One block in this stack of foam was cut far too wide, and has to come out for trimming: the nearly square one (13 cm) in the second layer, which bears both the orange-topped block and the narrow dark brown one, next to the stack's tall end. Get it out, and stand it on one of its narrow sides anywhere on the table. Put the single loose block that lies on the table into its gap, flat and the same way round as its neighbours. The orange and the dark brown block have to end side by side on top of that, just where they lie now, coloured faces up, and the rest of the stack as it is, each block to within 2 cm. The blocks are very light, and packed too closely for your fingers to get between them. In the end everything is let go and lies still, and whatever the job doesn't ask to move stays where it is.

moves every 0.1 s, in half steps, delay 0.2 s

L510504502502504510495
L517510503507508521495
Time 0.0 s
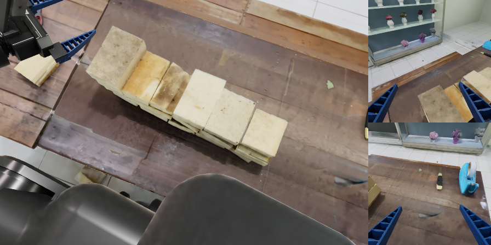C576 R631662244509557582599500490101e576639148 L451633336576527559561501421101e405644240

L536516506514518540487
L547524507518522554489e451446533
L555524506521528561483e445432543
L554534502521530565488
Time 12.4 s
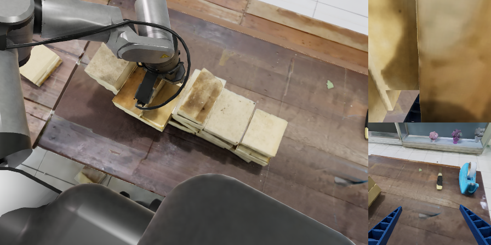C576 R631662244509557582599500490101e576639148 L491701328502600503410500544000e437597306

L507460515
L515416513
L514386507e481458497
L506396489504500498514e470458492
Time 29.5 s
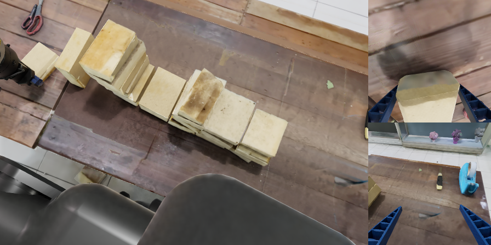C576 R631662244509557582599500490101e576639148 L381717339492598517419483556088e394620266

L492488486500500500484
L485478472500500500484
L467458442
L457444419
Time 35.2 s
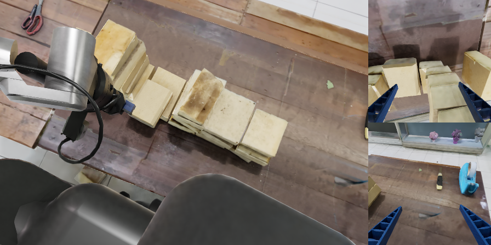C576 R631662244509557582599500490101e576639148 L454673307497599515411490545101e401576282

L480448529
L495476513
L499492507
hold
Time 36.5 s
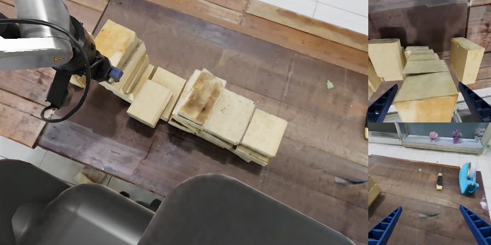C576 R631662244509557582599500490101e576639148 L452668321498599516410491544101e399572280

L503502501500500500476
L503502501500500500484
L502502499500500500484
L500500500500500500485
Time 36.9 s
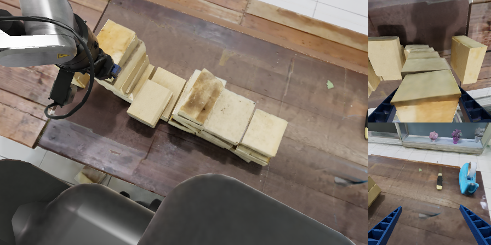C576 R631662244509557582599500490101e576639148 L453668322498599516410491544079e400574281

hold
L504484498
L505466496
L521464484
L535472471
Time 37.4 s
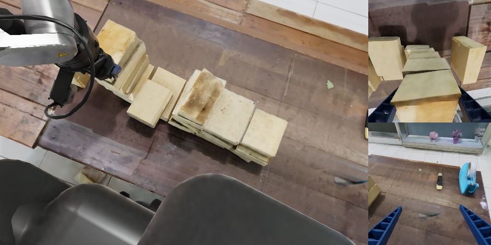C576 R631662244509557582599500490101e576639148 L453665321498599515410491544079e400574282

L566482446
L586488428
L583496432501506497490
L569502445502506499490
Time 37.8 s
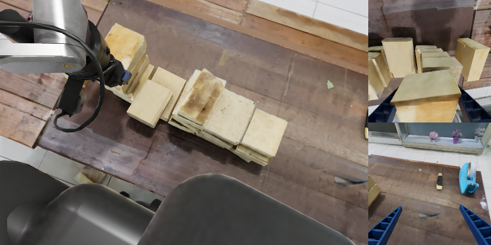C576 R631662244509557582599500490101e576639148 L465662311497599516410491542079e404576286

L541528464
L521552479
L496588486
L485614491
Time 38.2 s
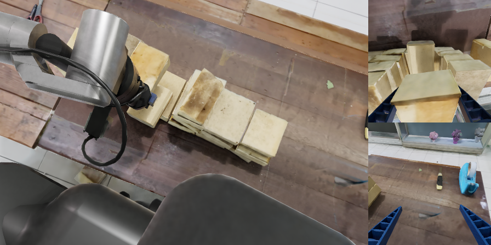C576 R631662244509557582599500490101e576639148 L475667303499598517410491544079e412585295

L473610494e497542499
L471596498e494532496
L471564504
L475544503
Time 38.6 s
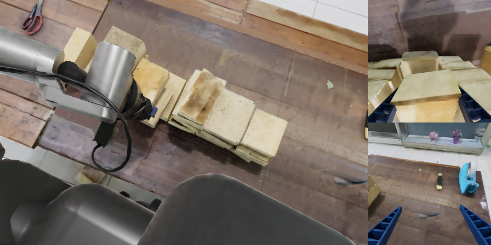C576 R631662244509557582599500490101e576639148 L472687304499598517411491544079e412593295

L485520505
L491506500
L496500500
L496500500
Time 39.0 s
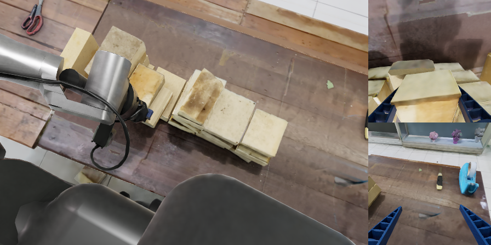C576 R631662244509557582599500490101e576639148 L469693304499599516411491544079e411596295

L496500500
L496500500
hold
hold
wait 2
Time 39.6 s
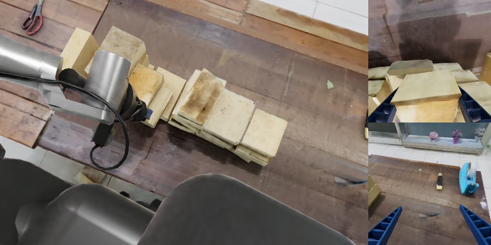C576 R631662244509557582599500490101e576639148 L469693304498599517411491544079e411595295

L500500500500500500521
L500500500500500500521
L493502484496500502514
L486504469495500502500
L481508458493498503500
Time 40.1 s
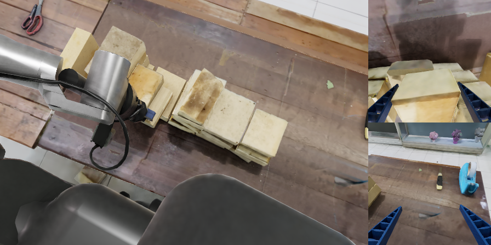C576 R631662244509557582599500490101e576639148 L468693303498599516411491544098e411595294

L480510456494498505500
L488518468503500507474
L500526480510502508474
L509530485510502508462
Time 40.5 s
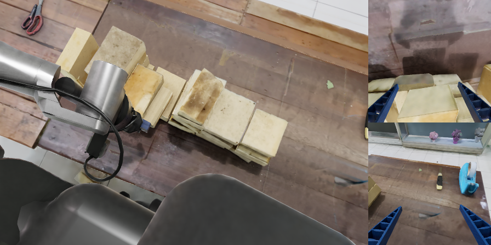C576 R631662244509557582599500490101e576639148 L464695296494599514411488543088e411598295

L511528491512502508475e550540523
L510526493512502508467e555532524
L511522500515504509478
L514514516514504502489
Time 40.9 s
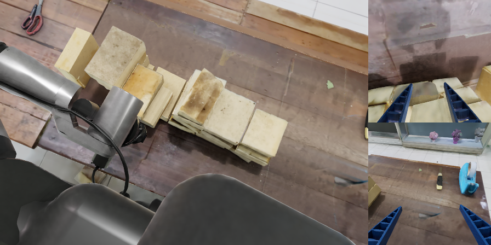C576 R631662244509557582599500490101e576639148 L465701293488597522412479542042e418606297

L519506527511504495500
L515502539515504493500e514484511
L516502545516504493500e517482512
L520500550518506492500
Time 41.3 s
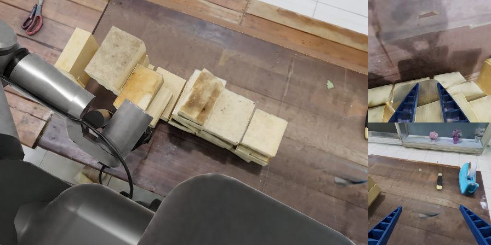C576 R631662244509557582599500490101e576639148 L468703298490594532413476542030e423609299

L521500547518504492500
L518500540515504493500
L516502535513504494500
L510502522507502497500
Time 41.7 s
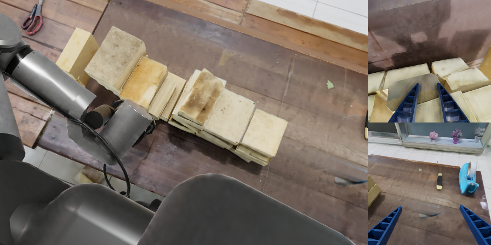C576 R631662244509557582599500490101e576639148 L472703307496590543413476543030e424608300

L502502505e507494506
Le507494506
L505498502
L504500500
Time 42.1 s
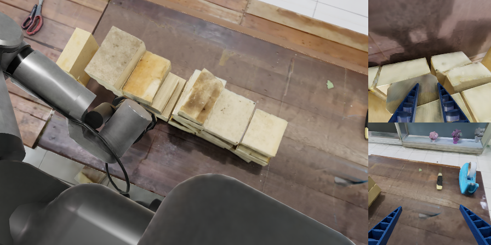C576 R631662244509557582599500490101e576639148 L473703310497589546413475543030e425608300

L504500500
L503498503
hold
hold
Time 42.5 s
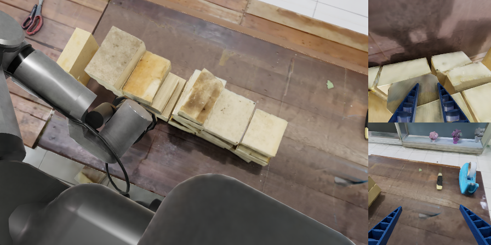C576 R631662244509557582599500490101e576639148 L473703310498589546413476543030e425607300

hold
hold
L496496482490498502500
L492492464480494505500
L505478452474494505507
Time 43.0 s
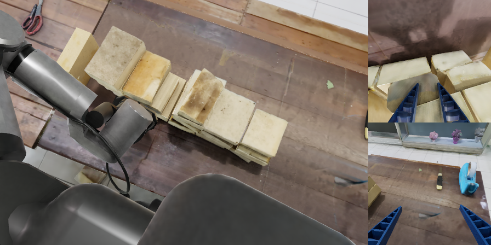C576 R631662244509557582599500490101e576639148 L473703308497590543413476543030e425606301

L516468447470496502507
L546454462476498495521
L564444477481500493518e537450518
L591432479483502488534e548444520
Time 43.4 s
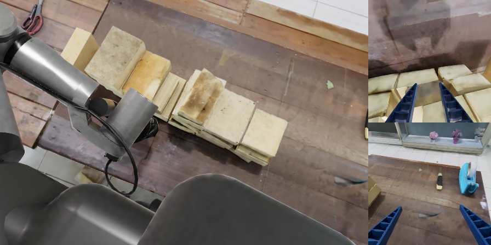C576 R631662244509557582599500490101e576639148 L475697298493597524411483543044e428600303

L603422480483504486526
L606424476485504487529
L600430474489502490517
L574452475495502494510
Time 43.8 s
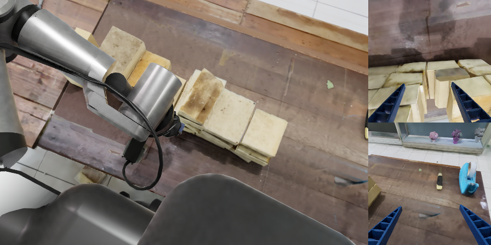C576 R631662244509557582599500490101e576639148 L495683292501599511411496545085e437592306

L552468483e550468504
L522486490e529474500
L507496501
hold
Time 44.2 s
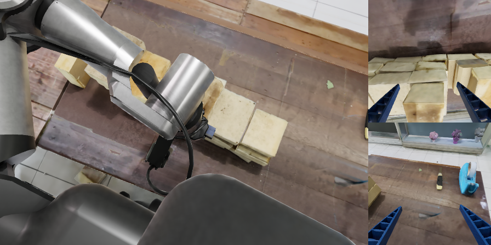C576 R631662244509557582599500490101e576639148 L506675288505600508411500546095e446587307

hold
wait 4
L504506509
L509510520498504501500
L516518530497506499500
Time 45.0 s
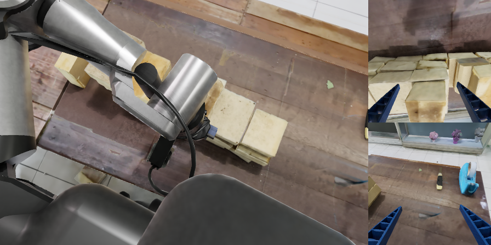C576 R631662244509557582599500490101e576639148 L506676289504600509411500546095e447587307

L519526537498504501500e509500500
L515524533500502500500e513496501
L512514527500504500500
L507508515500502500460
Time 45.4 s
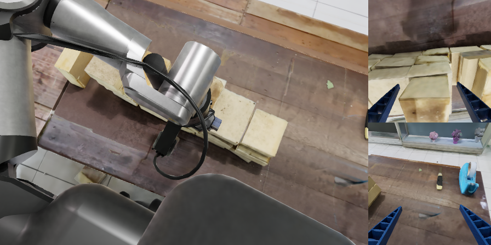C576 R631662244509557582599500490101e576639148 L510680296504600507413500550095e448587307

L502504504500498500460
L500502500500500500470
L500502500500500500484
L500502500500500500485
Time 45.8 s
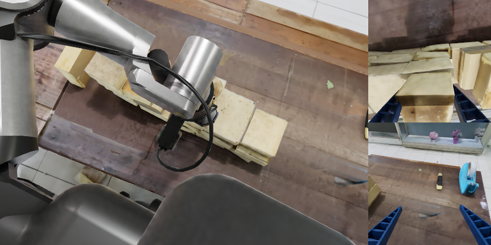C576 R631662244509557582599500490101e576639148 L511681297504600507414500551067e449587307

L500500500500500500485
L496484495
L491470491
L468466484496498502490
L448474477493496503490
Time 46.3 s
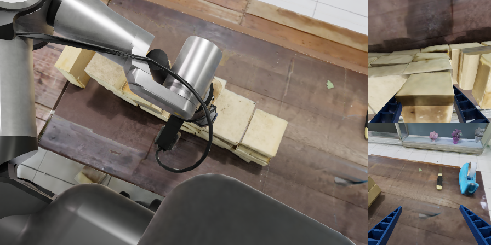C576 R631662244509557582599500490101e576639148 L510679296504600507414500551067e447586307

L415480468487496506490
L393482458484494507490
L399488460485492507490
L414492466489494505490
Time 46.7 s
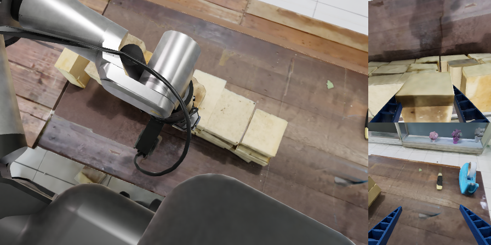C576 R631662244509557582599500490101e576639148 L493674289499600498412500548067e436582305

L443516475496496502490
L464538483504498498490
L484562490509500496490
L496578495513500494490
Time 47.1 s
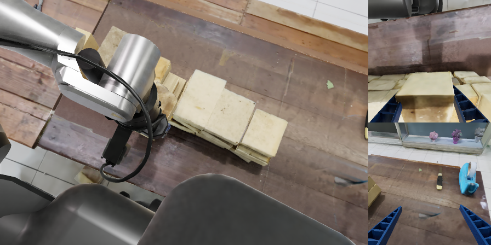C576 R631662244509557582599500490101e576639148 L481677285499600496411501546067e425582302

L507568506509500496490
L512550521507500497490
L520528539507500497490
L521516541
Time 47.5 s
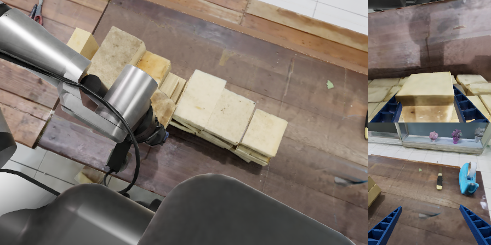C576 R631662244509557582599500490101e576639148 L483690288503600505411500545067e426589303

L521508541502500499490
L523504540504500498490
L514500522
L508498507e497508499
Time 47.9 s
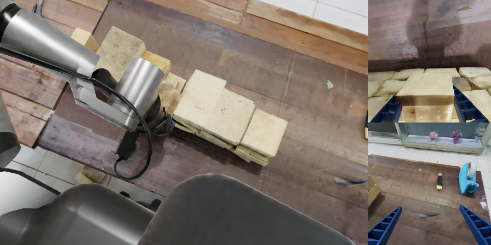C576 R631662244509557582599500490101e576639148 L486693296503600507411500546067e428591304

L504498500e495508498
hold
hold
hold
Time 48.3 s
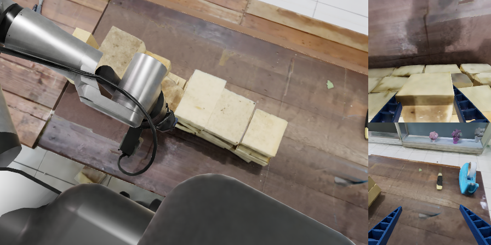C576 R631662244509557582599500490101e576639148 L487693296504600507411500546067e429592304

L501498502502500499520
L501498502502500499520
L491500480496498502514
L480502461495496502500
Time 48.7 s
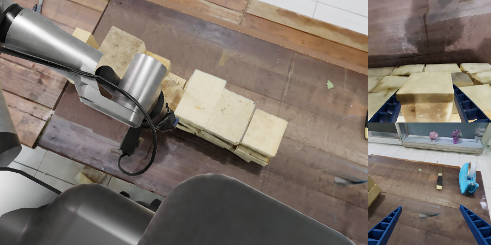C576 R631662244509557582599500490101e576639148 L487693297504600508411500546083e428592304

L474502452493496503500
L472504453493498503500
L481508473496498502460
L492510493500500500460
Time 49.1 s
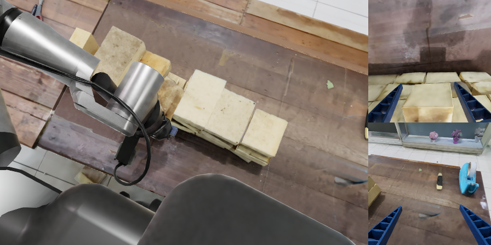C576 R631662244509557582599500490101e576639148 L484693288502600503410501544085e428593303

L503506512502500499460
L511504524502500499477
L515500533504500498490
L520498539505500498500
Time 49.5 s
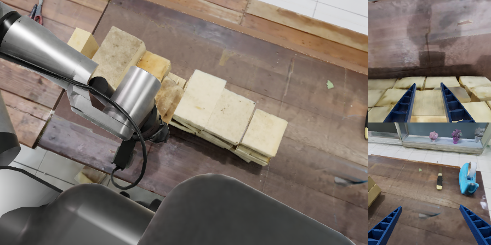C576 R631662244509557582599500490101e576639148 L483695289502600504410500544032e427593303

L523498540505500498500
L523498540505498498500e503510501
L521498537505498498500e500512500
L516502530504500498500
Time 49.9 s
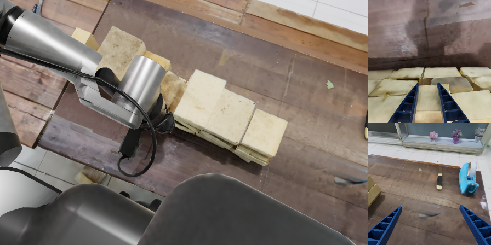C576 R631662244509557582599500490101e576639148 L488694298504600508410500544031e429593304

L507502516
L502500504
hold
hold
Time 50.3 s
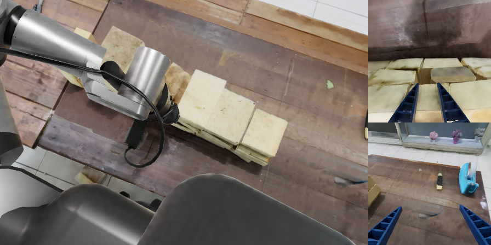C576 R631662244509557582599500490101e576639148 L489695302504599509410500544031e429594304

L493492484
L483484468
L478462466500500500516
L476446467500500500516
L488420492498500501540
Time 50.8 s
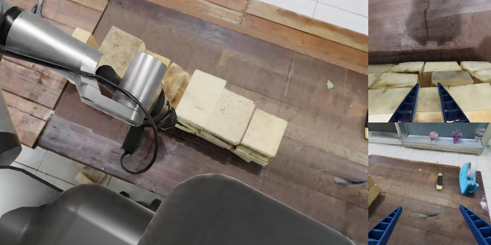C576 R631662244509557582599500490101e576639148 L486691296504600509410500544037e427591303

L497402512496500502539
L506416524499498498540
L504440518501498497525
L500470511502498499512
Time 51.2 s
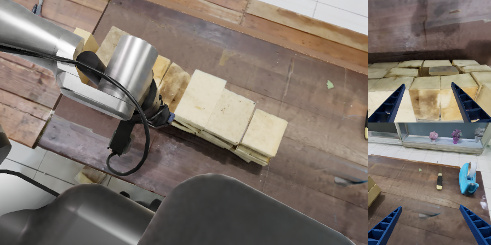C576 R631662244509557582599500490101e576639148 L485674296503600506410501544089e422583301

L501490508
hold
hold
hold
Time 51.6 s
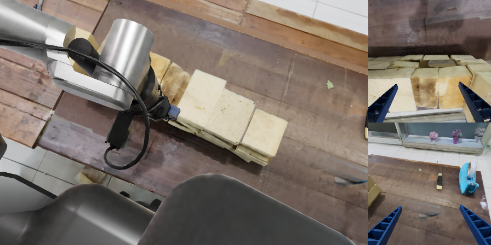C576 R631662244509557582599500490101e576639148 L485671297504600506410501543101e421580299

hold
hold
hold
hold
